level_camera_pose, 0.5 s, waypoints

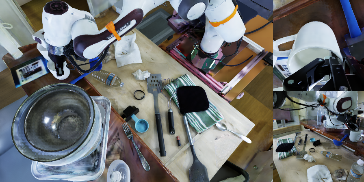R -361 685 438, -34 94 -10, 31 1 -95, 11. Camera 917, 0 89 45, 100 0 0
R410671360466594490531501405011

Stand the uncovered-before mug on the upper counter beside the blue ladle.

R410671359467594490531501405036
